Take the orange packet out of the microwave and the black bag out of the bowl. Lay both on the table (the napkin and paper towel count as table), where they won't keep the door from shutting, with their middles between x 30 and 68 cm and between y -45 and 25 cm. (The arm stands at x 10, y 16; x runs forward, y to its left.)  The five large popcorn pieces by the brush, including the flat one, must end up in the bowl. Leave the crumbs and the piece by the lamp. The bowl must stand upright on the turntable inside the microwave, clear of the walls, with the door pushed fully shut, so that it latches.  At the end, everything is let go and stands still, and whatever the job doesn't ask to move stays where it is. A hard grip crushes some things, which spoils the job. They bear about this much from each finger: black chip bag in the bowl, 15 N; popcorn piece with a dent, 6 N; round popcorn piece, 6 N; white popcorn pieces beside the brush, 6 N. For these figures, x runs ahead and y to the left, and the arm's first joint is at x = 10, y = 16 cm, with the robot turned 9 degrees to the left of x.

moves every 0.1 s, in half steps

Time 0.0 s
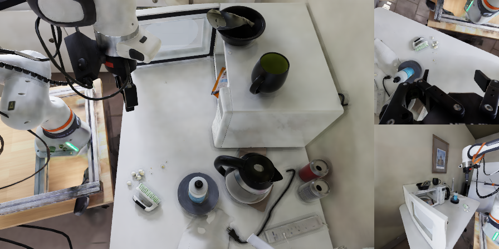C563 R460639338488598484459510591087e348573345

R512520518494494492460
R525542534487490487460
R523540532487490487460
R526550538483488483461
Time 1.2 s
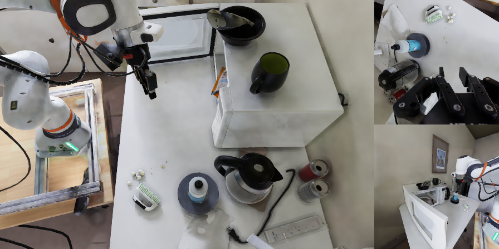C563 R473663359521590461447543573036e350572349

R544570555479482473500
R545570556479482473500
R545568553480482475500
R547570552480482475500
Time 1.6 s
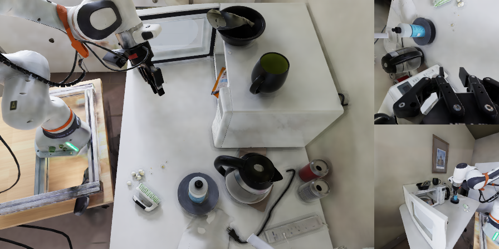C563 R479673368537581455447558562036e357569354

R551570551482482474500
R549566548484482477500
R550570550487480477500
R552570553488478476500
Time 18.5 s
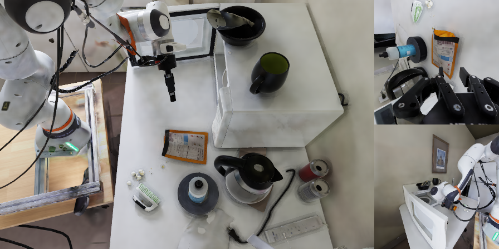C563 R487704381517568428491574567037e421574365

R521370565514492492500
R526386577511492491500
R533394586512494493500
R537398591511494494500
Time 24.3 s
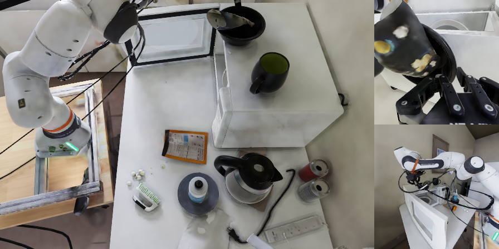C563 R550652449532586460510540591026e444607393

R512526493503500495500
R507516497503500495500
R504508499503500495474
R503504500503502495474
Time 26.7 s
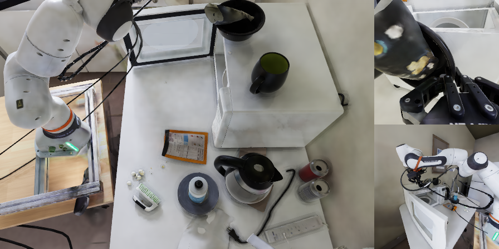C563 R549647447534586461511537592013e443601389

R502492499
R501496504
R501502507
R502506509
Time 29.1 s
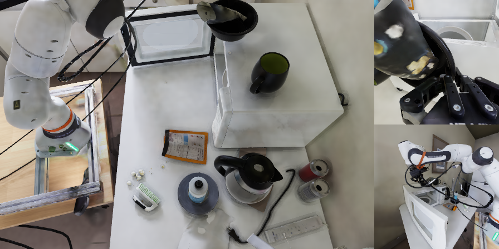C563 R541644444531587461508538592013e440593383

R425508448
R426510436504500502490
R425514429
R422514422507500502490
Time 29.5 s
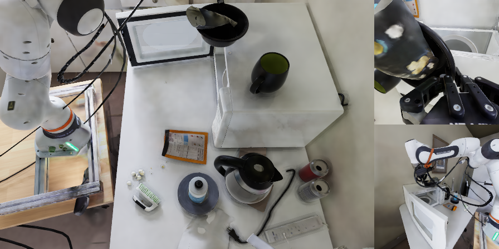C563 R531643435528588463506537593013e431582373

R436514433
R442510424504498502490
R447510417504496502490
R448512409505496503490
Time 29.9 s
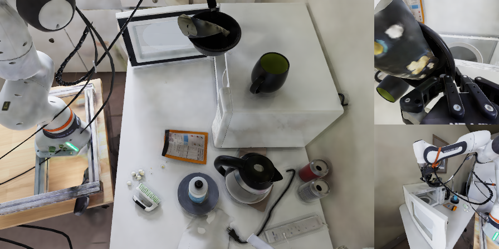C563 R524643425526590464504536593013e421574367

R457510424
R462510420504498499490
R467510417506496501490
R468512405506496501490
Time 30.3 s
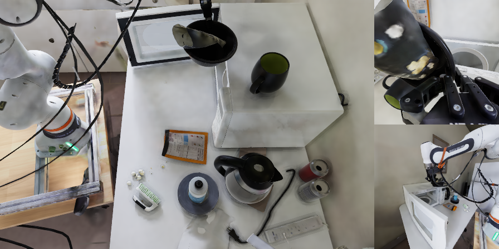C563 R520643414524591466502535594013e410569364

R476510419
R478508415504498499490
R478510415
R478510405506498501490
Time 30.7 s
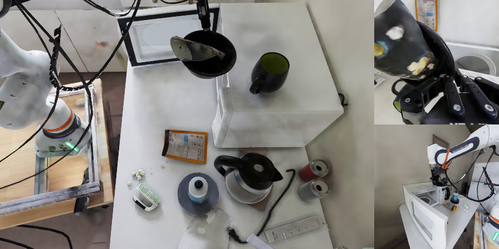C563 R518643402523591466499535594013e401567364

R482510423507498499490
R482510420506498498490
R483510418506498498490
R483512408506498498490
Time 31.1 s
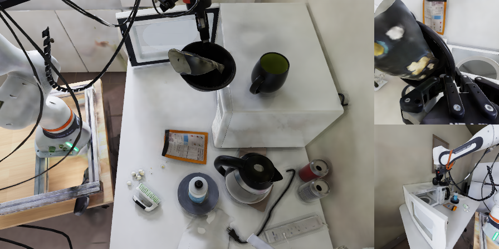C563 R517643392522592467497534594013e394566364

R486510424507498497490
R487510423507498497490
R486510419507498497490
R487512410509496495490
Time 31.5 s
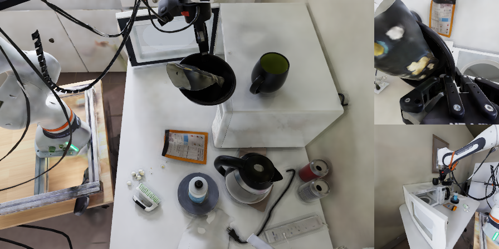C563 R515644378521593469495532594013e388565364

R490512426508498494490
R490512423508498494490
R489512422508498494490e461500493
R490512411508498494490
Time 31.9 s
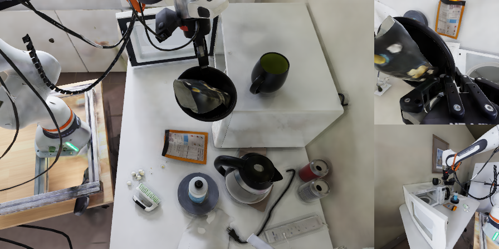C563 R515644365521593471493531595013e384565363

R491512431508498494490
R492514432508498494490
R493514434509496493490
R493514424508496491490
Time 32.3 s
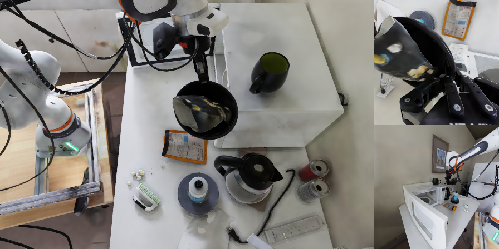C563 R514645353522594473491529595013e382565361

R494512438508498491490
R495512433508498491490
R497512428510496490490
R498512414510496490490
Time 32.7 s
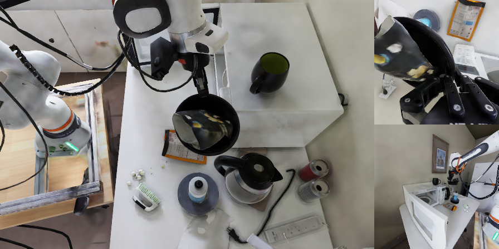C563 R514645344524594475489528595013e380565360

R498512430507498489490
R498512427507498489490
R497514426508498488490
R498514414508498488490
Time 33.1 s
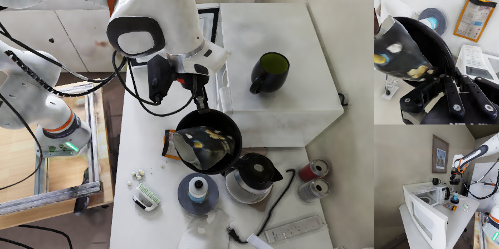C563 R514647330527594479487525596013e380565358

R498512430507500489490
R495516427508500491490
R495522427510498490490
R495528417510498490490
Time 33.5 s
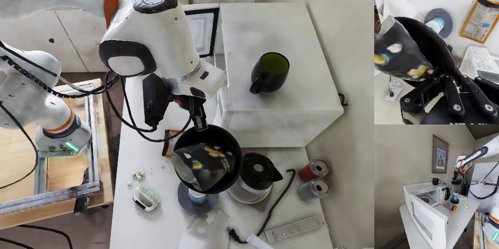C563 R513648319529594482485523596013e380565356

R496526431507500489490
R496534431508500491490
R495540430508500491490
R492548422510500490490
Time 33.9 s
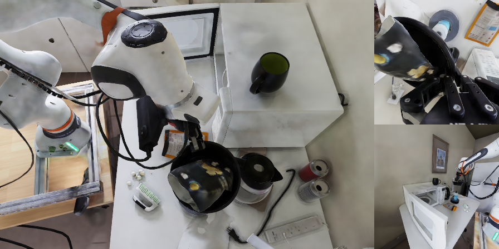C563 R510651309531594486484520597013e380565354

R495542433508502491490
R490548433508502491490
R486552434509502493490
R481558428509502493490
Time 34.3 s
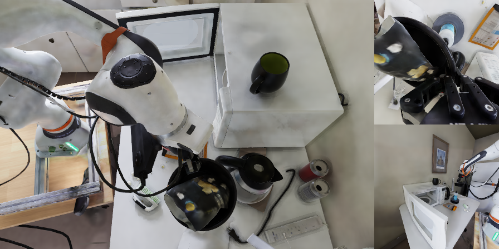C563 R508657299532594490483516597013e382564351

R485550440507504492490
R484554438507504492490
R483558440508504494490
R478566433509504493490
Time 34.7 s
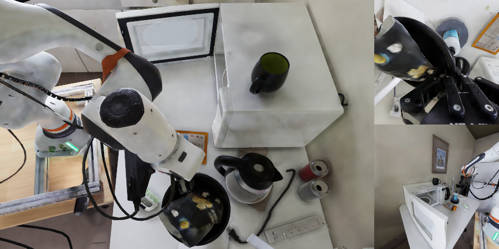C563 R504664291532594495482512598013e385565349

R482554443507506492490
R480556439505506493490
R480560439505506493490
R475566433508504494490
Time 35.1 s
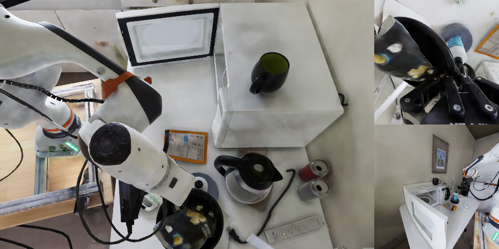C563 R500672283533594499481508598013e389565346

R479556442505506493490
R480558439505506493490
R481560438504506492490
R478568431505506491490
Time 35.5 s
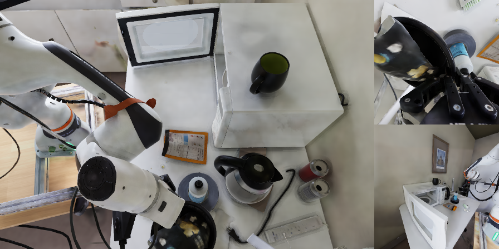C563 R495680276535593504481503598013e394566343

R484556438504506492490
R484564438504508486490
R484570441505508481490
R486560447505510483490
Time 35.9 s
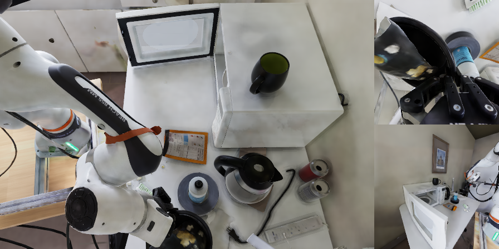C563 R493688271542590509480499598013e400567340

R478572446504510479490
R476578448507512474490
R473590453510512464490
R466600458514512460490
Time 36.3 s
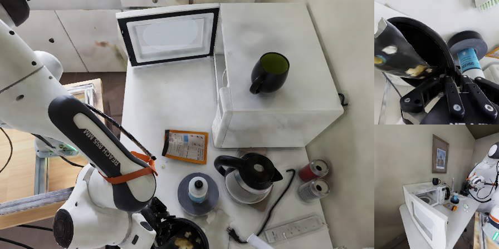C563 R490698268557582512482497598012e407570335

R465604459515512458490
R466604458516512456490
R471578457522512460490
R473554457528510462490
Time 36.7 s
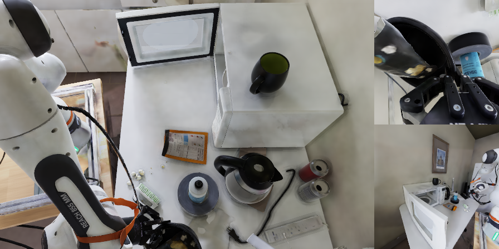C563 R486710266574564519483491598012e415576326

R485524466531510468490e539550430
R493504472532508472490e528542442
R508496494525508483490
R519496511518508491490
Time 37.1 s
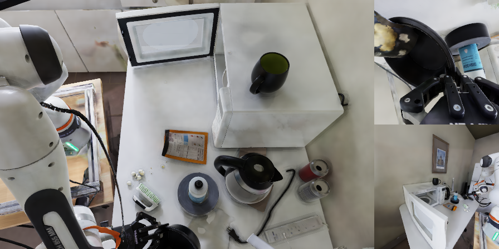C563 R486709264582551526481482596012e419581319

R521498519513508497490
R515502516511510501490
R511504517510510502490
R507502515510510502490
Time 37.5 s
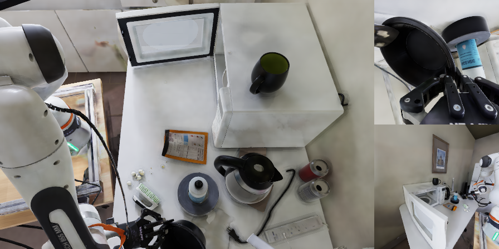C563 R490708267583548528479480596012e420581319

R504502515510512502490
R501500514508512504490
R500500516508512504490
R498498517508512504490
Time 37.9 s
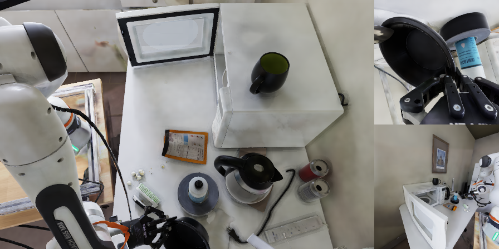C563 R493708269584547529478479595012e420581320

R498498517508512504490
R494498512508514504490
R491500507507514505490
R487502503507514505490
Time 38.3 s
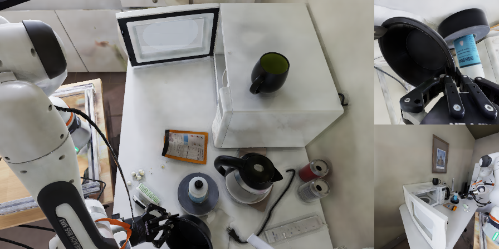C563 R494707271584546529478479595012e420580321

R484504502508512507490
R484504500508512507490
R484504500506512508490
R486504498504512505490
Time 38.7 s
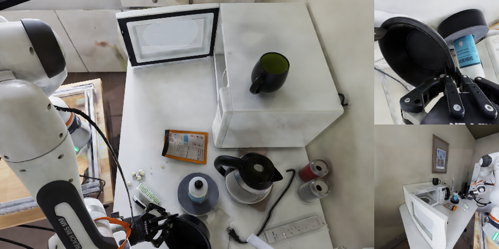C563 R493708271584546528481476595012e420580321

R489502499502508503490
R493500501
R496500498
R499500496
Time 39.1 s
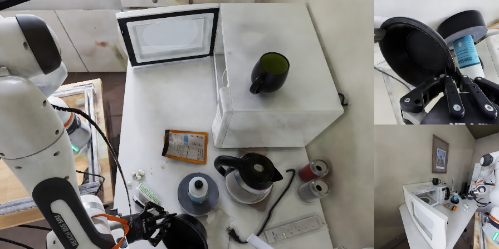C563 R492708272584547526484475596013e418579322

R502500496
hold
hold
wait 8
R499504498
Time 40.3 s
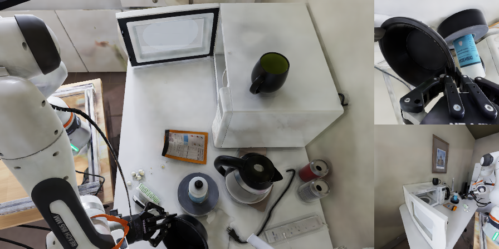C563 R492707271584547526484476596013e418579322

R499504498
R497504500
R497504500
R513504520
R528502542
R533498551496502511490
R532494556493504521490
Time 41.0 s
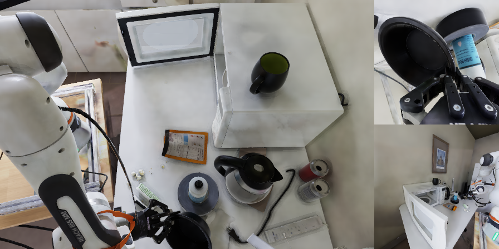C563 R495709274583549526484476596013e418578323

R516482546489506534490
R502466534488508543490
R486456524486508547490
R477454519486508547490
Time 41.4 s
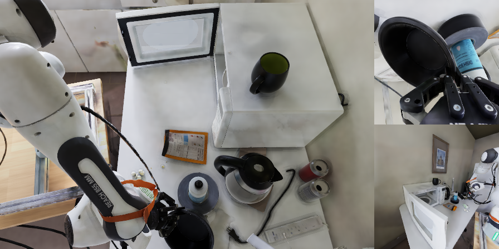C563 R498707276570569519492480598013e416574331

R471458515488508548490
R468466515488508548490
R470472517486508550490
R471476518486510550490
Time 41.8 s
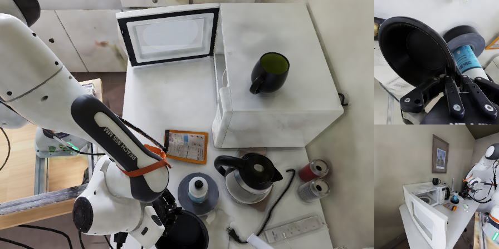C563 R495702275550586511500487599013e410570337

R472478525485512548490
R470480529485514548490
R466484540483516547490
R462486546482520545490
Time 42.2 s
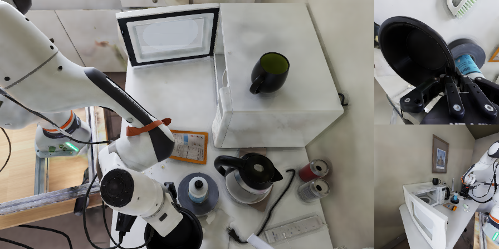C563 R493700277526597500508498600013e407569340

R457494568482526538490
R452502587482530532490
R454504583490524523490
R453508592491524515490
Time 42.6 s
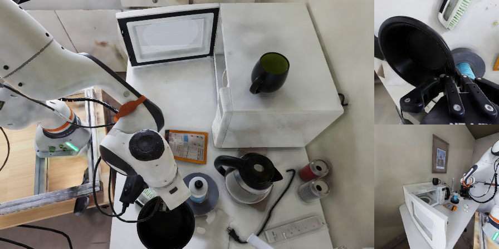C563 R490700286511599487520511598013e403567342

R453510594490526510490
R449514602488528510490
R455510587491522507490
R453510589491522507490
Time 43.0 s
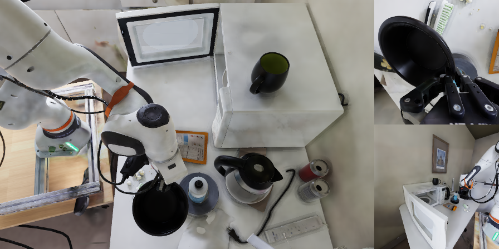C563 R488702299506598480531517594012e400566345

R451510586488524507490
R448512592486526508490
R452508577489520509490
R452508577486522508490
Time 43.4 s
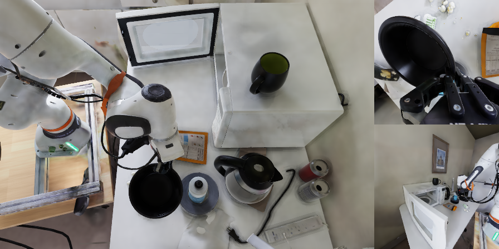C563 R485705311502597474540523589012e398566348

R452508577485524510490
R448510585482528509490
R454506570486522508490
R453508569483520508490
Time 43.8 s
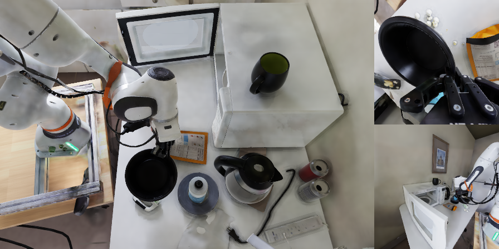C563 R482707322498595469549528583012e398566350

R451508567482522507490
R449510577481526508490
R455508562483520508490
R456514563482518507490
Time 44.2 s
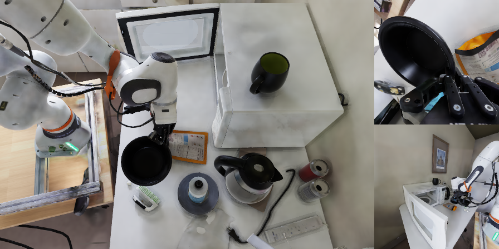C563 R478708335493593463558534574012e399566353

R454522565484518505490
R451530573483518504490
R455526556484514505490
R455530556484510502490
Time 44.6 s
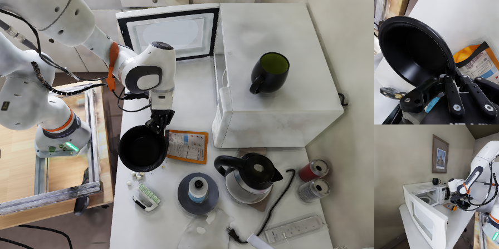C563 R475711346491591459564537568012e401566356

R455532556484508500490
R453538563483508498490
R458532549486506498490
R456536548485504497490
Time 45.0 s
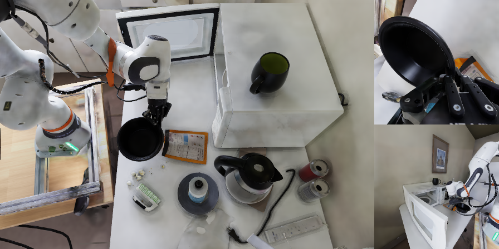C563 R471716357493589456567537564012e404567358

R458540547483504495490
R458544547483502495490
R462550536488502497490
R469550522489502499490
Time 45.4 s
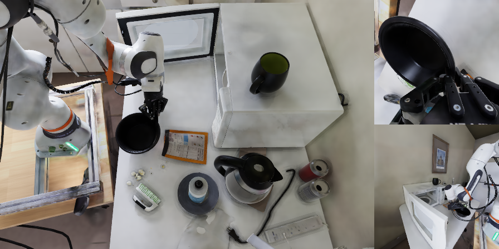C563 R467721365496588452569537562012e409568361

R479548509490502500490
R488536502493500501490
R493534501
R494532499
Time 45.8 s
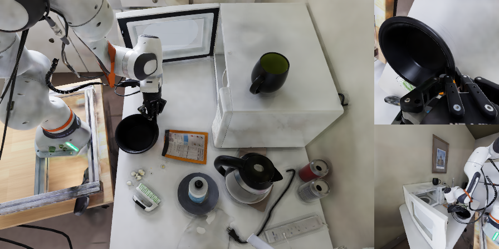C563 R465726366496587450570538560012e414570362

R495530497
R493530495
R493530495
R495530494
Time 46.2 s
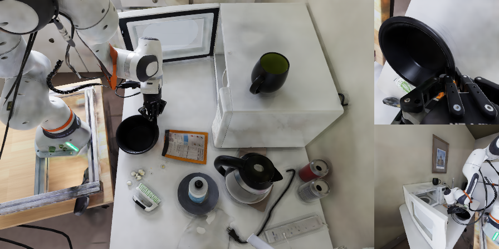C563 R465729367497586450570538561012e418572362

R495528491
R495522491
R495516491
R494512492
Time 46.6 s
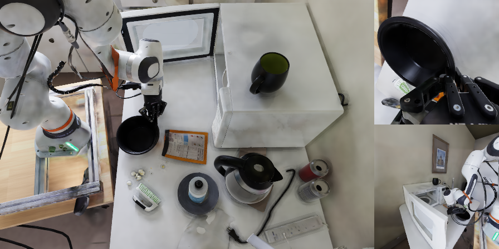C563 R466731367496586450570538561012e420573363

R494512492
R492512493
R493508495
R496506498
